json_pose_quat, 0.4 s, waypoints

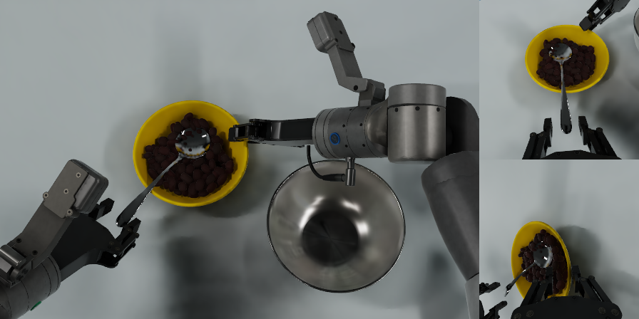R 505 -28 57, 28 68 -68, 19 -73 -65, 25. L 395 127 61, 61 -46 -64, -60 -80 1, 36. Camera 122 -16 895, 39 0 -92, -1 -100 0
{"right": {"position": [0.505, -0.028, 0.057], "rotation": [0.362, -0.916, -0.038, -0.165], "gripper": 0.025}, "left": {"position": [0.395, 0.127, 0.061], "rotation": [0.136, 0.860, -0.284, 0.401], "gripper": 0.036}}

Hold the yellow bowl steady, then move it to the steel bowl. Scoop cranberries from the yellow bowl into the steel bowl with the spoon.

{"right": {"position": [0.511, -0.025, 0.036], "rotation": [0.358, -0.919, -0.045, -0.162], "gripper": 0.019}, "left": {"position": [0.409, 0.115, 0.047], "rotation": [0.138, 0.857, -0.290, 0.402], "gripper": 0.028}}
